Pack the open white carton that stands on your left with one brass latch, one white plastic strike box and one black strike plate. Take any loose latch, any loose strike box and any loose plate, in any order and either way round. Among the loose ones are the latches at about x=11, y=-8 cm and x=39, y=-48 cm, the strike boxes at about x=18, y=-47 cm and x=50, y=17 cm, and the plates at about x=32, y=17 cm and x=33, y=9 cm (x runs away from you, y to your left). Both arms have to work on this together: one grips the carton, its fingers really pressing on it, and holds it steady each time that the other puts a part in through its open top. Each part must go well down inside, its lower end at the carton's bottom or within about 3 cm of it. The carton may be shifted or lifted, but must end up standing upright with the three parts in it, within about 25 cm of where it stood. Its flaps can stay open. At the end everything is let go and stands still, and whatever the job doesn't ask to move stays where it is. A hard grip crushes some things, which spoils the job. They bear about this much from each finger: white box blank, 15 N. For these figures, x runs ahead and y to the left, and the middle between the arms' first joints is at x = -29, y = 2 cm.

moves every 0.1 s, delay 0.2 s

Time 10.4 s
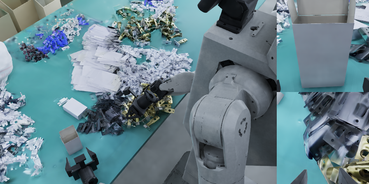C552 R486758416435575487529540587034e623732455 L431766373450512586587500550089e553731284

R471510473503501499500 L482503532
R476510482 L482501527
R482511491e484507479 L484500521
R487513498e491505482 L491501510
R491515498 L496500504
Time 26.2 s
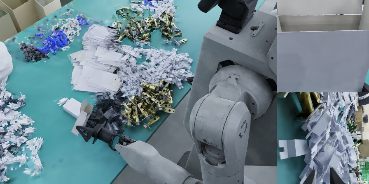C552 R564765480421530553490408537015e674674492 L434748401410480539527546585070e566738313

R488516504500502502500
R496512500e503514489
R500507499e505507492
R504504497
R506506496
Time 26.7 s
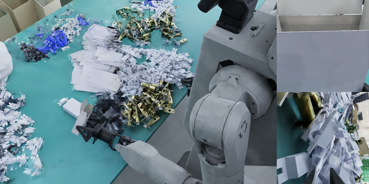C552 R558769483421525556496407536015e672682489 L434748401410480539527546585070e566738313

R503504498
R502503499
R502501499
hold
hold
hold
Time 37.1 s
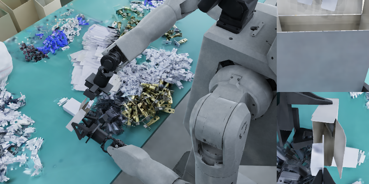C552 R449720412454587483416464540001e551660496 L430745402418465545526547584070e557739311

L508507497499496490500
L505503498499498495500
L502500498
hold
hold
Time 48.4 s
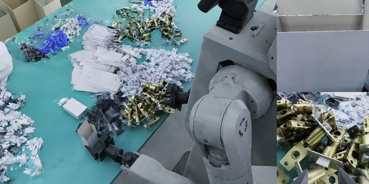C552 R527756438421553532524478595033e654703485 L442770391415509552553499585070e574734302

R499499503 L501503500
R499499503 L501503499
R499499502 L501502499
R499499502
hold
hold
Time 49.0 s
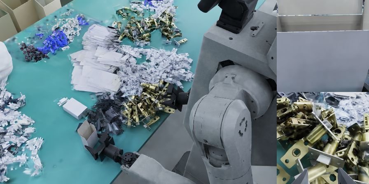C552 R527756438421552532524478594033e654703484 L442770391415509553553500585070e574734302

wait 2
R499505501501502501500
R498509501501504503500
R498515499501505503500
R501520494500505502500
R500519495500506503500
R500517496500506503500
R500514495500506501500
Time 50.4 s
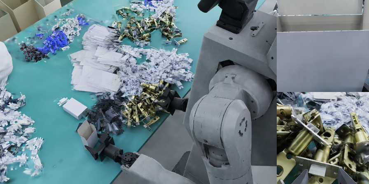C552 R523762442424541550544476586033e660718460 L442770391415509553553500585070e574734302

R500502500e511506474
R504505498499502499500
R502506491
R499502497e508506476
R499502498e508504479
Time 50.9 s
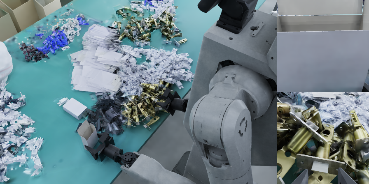C552 R523763443424541551545475586033e664720453 L442770391415510553553500585070e574734302

R503502497
R501503494
R500501498
hold
hold
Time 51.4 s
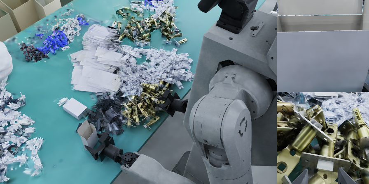C552 R523763442425542551545476586033e665721447 L442770391415510553553500585070e574734302

hold
hold
R499500501499499500500
R498500503497499500500
R497498504495499501500e508501484
R497498505494499502500e510501480
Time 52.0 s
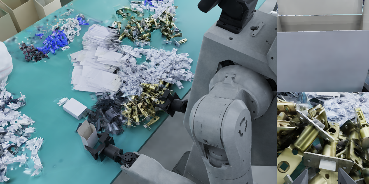C552 R522764441424542549544477587033e666721447 L442770391415510553553500585070e574734302

R502501503495501501500
R501501499496500500500
R499500500
R498500502e503503485
R498499502e504503482
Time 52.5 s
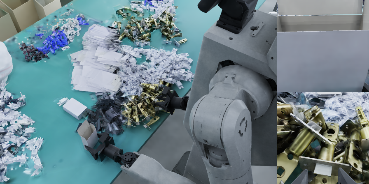C552 R522764443423545545543484589033e668721442 L442770391415510553553500585070e574734302

R500500501
R500502496
R499500500
R499500501500500501466e501501492
R499500500500500501466e502501492
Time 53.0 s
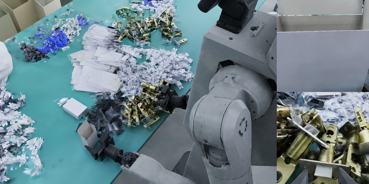C552 R521763444423545545543485589033e669722438 L442770391415510553553500585070e574734302

R501501500500500500481
R501501499500500500482
R500499501500500500482
R499500500500500500482
R503497504
R508495508
R510491510500498499490
R511487512500496499490e515487511
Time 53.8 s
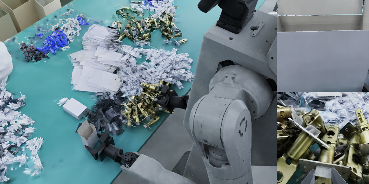C552 R521763444422545544542486590018e669722438 L442770391415510553553500585070e574734302

R507478512499492500490e515483520
R505471511498489500490
R504474509499490500490
R502479510501493501490
R500490504500497500490
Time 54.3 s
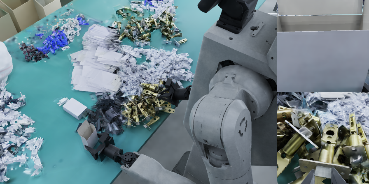C552 R525756448419549532530488595018e675715445 L442770391415510553553500585070e574734302

R498494501
R498495501
R497495501
R497495501
R498496502
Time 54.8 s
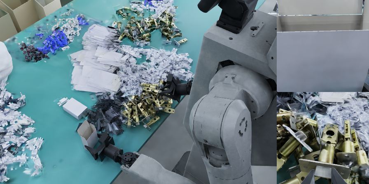C552 R526754449418550528526488596018e677712451 L442770391415510553553500585070e574734302

R499497501
hold
hold
hold
R496496498504495501490
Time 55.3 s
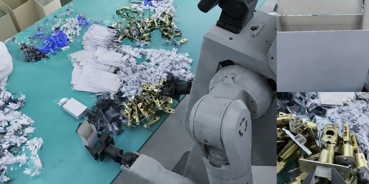C552 R525752450418549529526488596018e676711452 L442770391415510553553500585070e574734302

R492492495507490502490
R485486492513482503490
R483484491518476503490
R481482492520475504490
R480481496520476504490
R481482494519477504490
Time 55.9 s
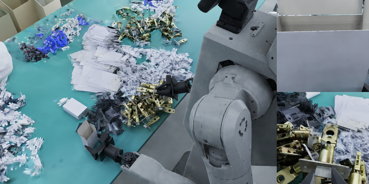C552 R519746445409540513500470596018e673708463 L442770391415510553553500585070e574734302

R482482493518477504490
R482483493517478503490
R482484495517479503490
R481483495517480503490e478497519
R481485494516481503490e477500516
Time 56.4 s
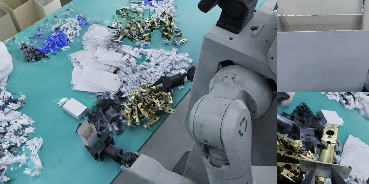C552 R510738439407534485466442574018e663702479 L442770391415510553553500585070e574734302

R481486492515482502490
R481486491515483502490
R479484491515483502490
R478485490515484501490
R477486490515485500490
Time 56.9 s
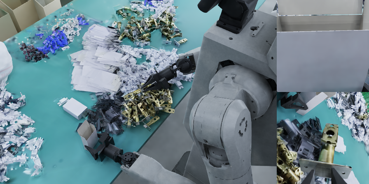C552 R502731434416539464448424540018e651702487 L442770391415510553553500585070e574734302

R477486488515485500490
R476486487515485499490
R475486486515486499490
R474486485515487499490
R474487484515488498490
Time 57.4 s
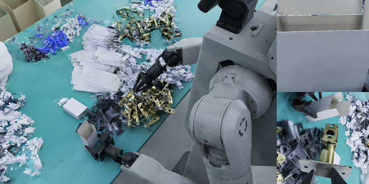C552 R493727428429554454439421501018e633703492 L442770391415510553553500585070e574734302

R473489483516489497490
R471488482517489497490
R470488479517489496490
R469488478517490496490e433498492
R468488478518490496490e431495488
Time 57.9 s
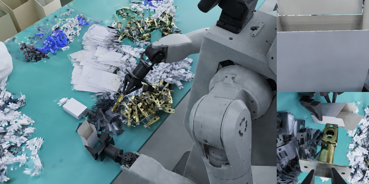C552 R482723421444572459437431465018e607704494 L442770391415510553553500585070e574734302

R468489476518489495490
R467489474519488494490
R465486475521488495490
R463487475523488495490
R462487471524487494490
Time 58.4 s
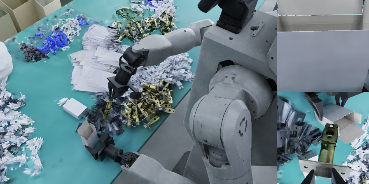C552 R469720411458588476441454434018e575699488 L442770391415510553553500585070e574734302

R459488468525486493490e420456467
R457488467527485492490e418447461
R461495465521489494490e431453462
R465501462514493497490e445463463
R478512471508496498490e465476474
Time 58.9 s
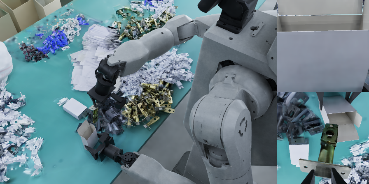C552 R455717401469595501453485413018e547686478 L442770391415510553553500585070e574734302

R490517484503498499490e484487488
R498513497
R500507506
R500503504
R500501502
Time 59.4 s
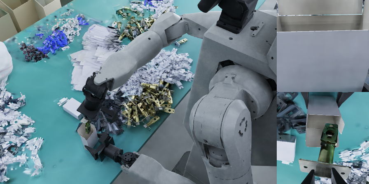C552 R448722390471595508459495409018e533677469 L442770391415510553553500585070e574734302

R500501502
hold
R497510503500502500490
R494519506501503500490
R496527503501502501490
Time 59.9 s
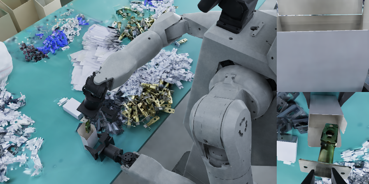C552 R448722391471595508458495409018e534677469 L442770391415510553553500585070e574734302

R501533497501500501490e503509497
R502530493501500502490e502510494
R499522491502500503490
R496516489501500503490
R497515488501499503490
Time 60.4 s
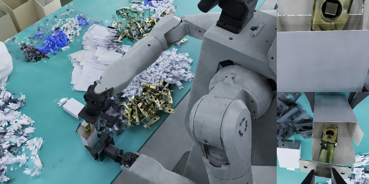C552 R446735394469594513455497411018e535680468 L442770391415510553553500585070e574734302

R499511493
R501506496e503509496
R501502498e503508497
R501501498
R501501498
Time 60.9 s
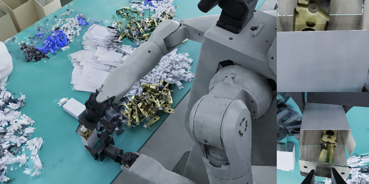C552 R445739390465593513456496411018e535683465 L442770391415510553553500585070e574734302

hold
hold
R498504499
R497509498499499502490
R498513498499499500490
R502517499e507517493
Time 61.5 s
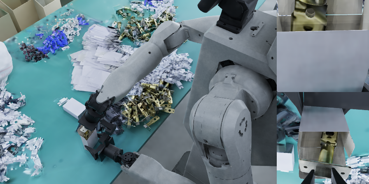C552 R444740390465593513456496411018e535685465 L442770391415510553553500585070e574734302

R502518500499500497490e508519492
R503520498497501496490
R502518500498500496490
R500512499498500497490
R500506498e502508495
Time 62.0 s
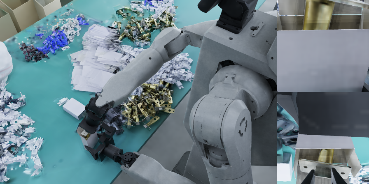C552 R444747391468594511456496410018e538691462 L442770391415510553553500585070e574734302

R500503498e502507496
R501503498
R501502499
hold
hold
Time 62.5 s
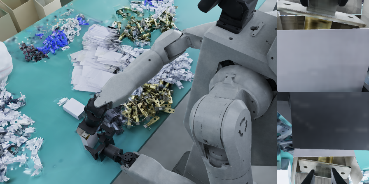C552 R444750390470595509455495411018e538693461 L442770391415510553553499585070e574734302

hold
R500500499500500500514
R500500499500500500512
R500500500500500500511
hold
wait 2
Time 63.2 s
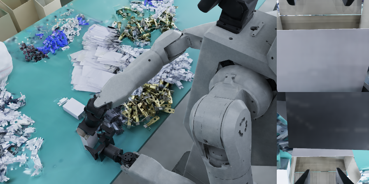C552 R444749390470595509456495411028e538693461 L442770391415510553553499585070e574734302

R501488500
R501476500
R500459503 L500500501500500500521
R500450505 L500500501500500500521
R501459506 L509493494500500501514
R502473509 L517483490
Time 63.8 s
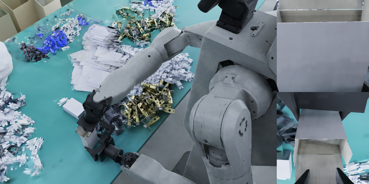C552 R445739389469595509456494410028e537690462 L443772391416511552553500585082e575734301

R503489505e497484510 L528477484
R502498502e496485508 L533475480
R499498503 L527475483
R499498501 L519480489
L508487496
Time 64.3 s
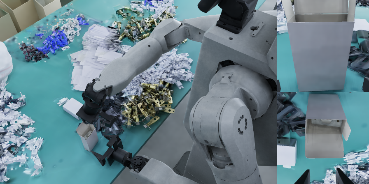C552 R445729392469595510456495410028e535683466 L454766384416512553553499585089e584729295

Re499495502 L500490501
Re499495502 L497491503
L497492503
L497492503
L497492503
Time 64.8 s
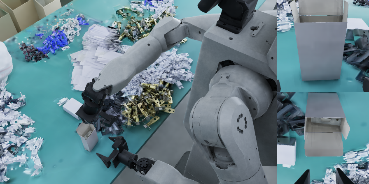C552 R445729392469595510456495410028e534681467 L459765381416513553553499585089e589725291

L497493503
L498495502
hold
hold
hold
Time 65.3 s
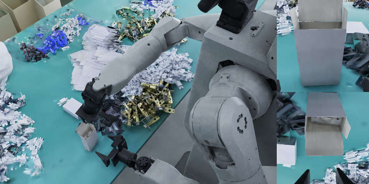C552 R445729392469595510456495410028e534681467 L458763382416511553553499585089e588726291

hold
hold
hold
hold
hold
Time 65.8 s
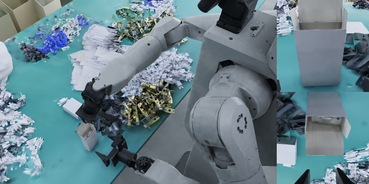C552 R445729392469595510456495410028e534681467 L458763382416511553553499585089e588726291

hold
hold
hold
hold
hold
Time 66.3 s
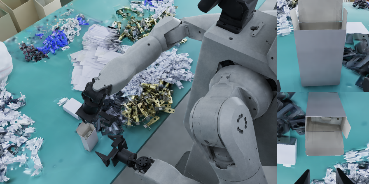C552 R445729392469595510456495410028e534681467 L458763382416511553553499585089e588726291

hold
hold
hold
hold
hold
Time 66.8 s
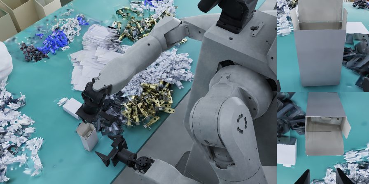C552 R445729392469595510456495410028e534681467 L458763382416511553553499585089e588726291

done
